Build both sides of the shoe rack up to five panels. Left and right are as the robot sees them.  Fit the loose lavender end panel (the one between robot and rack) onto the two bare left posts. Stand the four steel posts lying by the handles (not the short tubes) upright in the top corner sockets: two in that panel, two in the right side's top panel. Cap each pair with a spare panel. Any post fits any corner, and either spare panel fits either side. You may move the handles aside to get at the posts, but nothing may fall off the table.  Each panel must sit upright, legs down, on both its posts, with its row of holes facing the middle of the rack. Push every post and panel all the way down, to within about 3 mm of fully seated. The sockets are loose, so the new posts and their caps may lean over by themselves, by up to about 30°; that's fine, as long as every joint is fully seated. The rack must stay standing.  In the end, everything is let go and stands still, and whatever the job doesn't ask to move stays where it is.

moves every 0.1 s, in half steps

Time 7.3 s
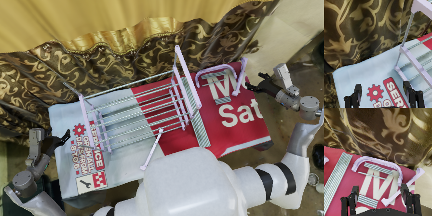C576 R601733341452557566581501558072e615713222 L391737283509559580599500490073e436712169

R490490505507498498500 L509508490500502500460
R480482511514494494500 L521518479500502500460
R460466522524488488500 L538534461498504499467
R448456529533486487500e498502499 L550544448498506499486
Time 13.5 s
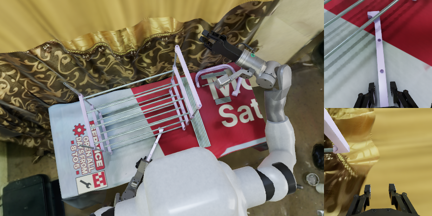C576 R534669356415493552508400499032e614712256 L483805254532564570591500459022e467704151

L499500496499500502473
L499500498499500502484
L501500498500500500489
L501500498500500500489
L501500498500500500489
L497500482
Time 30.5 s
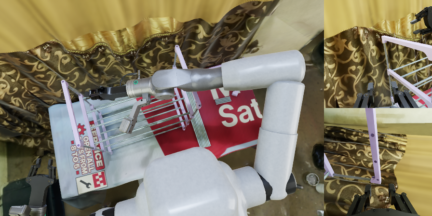C576 R440675304405531496469405494031e579629304 L402691251508493599599508493030e465687141

R546416602520514452500
R547420605520516452500
R561438605517516457500
R575452601513514462500
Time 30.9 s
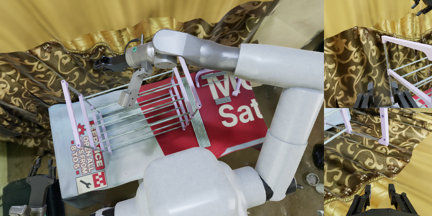C576 R452663325422562510438423489031e580614296 L402691251508493599599508493030e465687141

R592478599507516467500
R600488593504518472500
R609506585500516477500
R610512579499516483500
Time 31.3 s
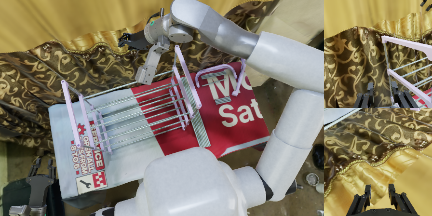C576 R472663342437575519423436495031e585611293 L402691251508493599599508493030e465687141

R616524573496516486500
R618528569493516490500
R619536565492516491500
R618544561493516490500
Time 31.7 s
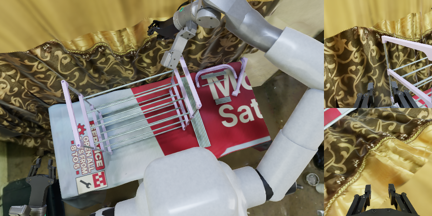C576 R496669355445581521418443506031e595614293 L402691251508493599599508493030e465687141

R618554554491518489500
R615560550490518491500
R613570543490520491500
R610578538489520488500
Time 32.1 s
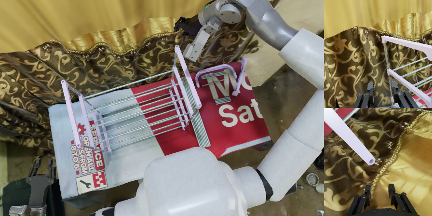C576 R518681365453586523416449520031e603619292 L402691251508493599599508493030e465687141

R604590528489520488489
R600596522489522488489e538546505
R591606509486522490493e538552507
R579610500486522492500
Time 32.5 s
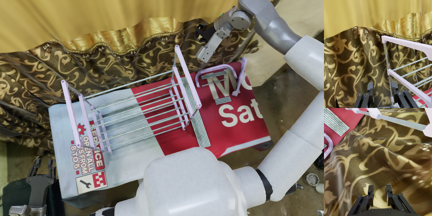C576 R537700369464590522417458537021e610627293 L402691251508493599599508493030e465687141

R576616497486524490500
R576618495486524490500
R574622490489526488500e523554507
R572622489489528487500e521560508
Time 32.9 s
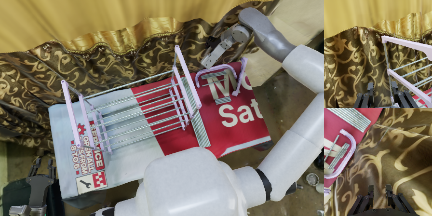C576 R553723369475595521423467555021e613635294 L402691251508493599599508493030e465687141

R563624483487530488500
R563624485489532487500
R563626483490536485500
R560626478490536485500
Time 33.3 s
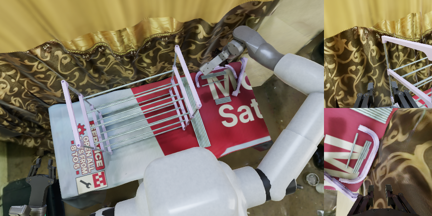C576 R565747367489597520437478574021e613644297 L402691251508493599599508493030e465687141

R556628479490536483500e484566518
R557630477491538481500e477574521
R546630478490536485500
R540628482492534485500
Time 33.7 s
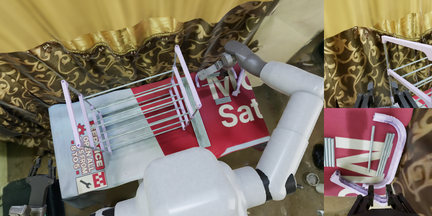C576 R576772364506599515457489590021e607657301 L402691251508493599599508493030e465687141

R532616490496528486500
R524606495495520488500
R515584500496512493500
R507570504497508497500
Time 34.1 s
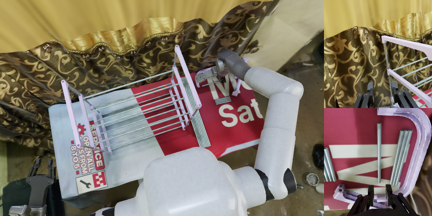C576 R580791364514598511468494595021e597671304 L402691251508493599599508493030e465687141

R501548504
R499534504
R497516503
R498506501
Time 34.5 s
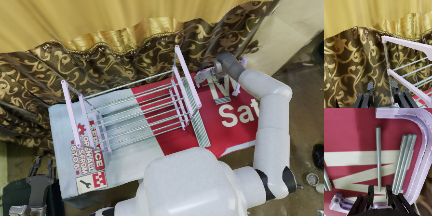C576 R580797364515598510469495595021e592676304 L402691251508493599599508493030e465687141

hold
hold
hold
hold
hold
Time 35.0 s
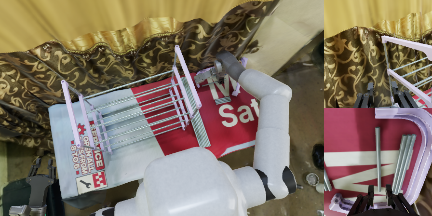C576 R580797364515598510470495595021e592677304 L402691251508493599599508493030e465687141

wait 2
R500504500
R502508501
R502512501
R502508501
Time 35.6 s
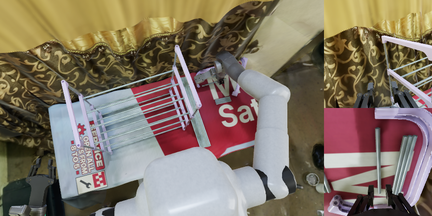C576 R580798364515598510470495595021e591678303 L402691251508493599599508493030e465687141

R502508501
R501510502
R502512501501502498500
R502508501
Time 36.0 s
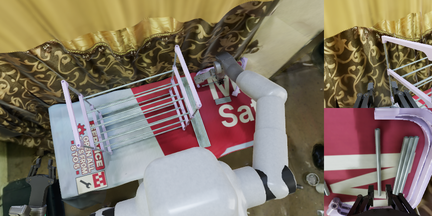C576 R581800365515598510470495595021e590680303 L402691251508493599599508493030e465687141

R502508501
R504508501
R504510501
R502508501
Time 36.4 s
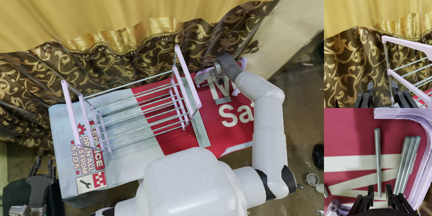C576 R581802365516598510470495595021e588682303 L402691251508493599599508493030e465687141

R502508501
R501510502
R503512503
R502508501
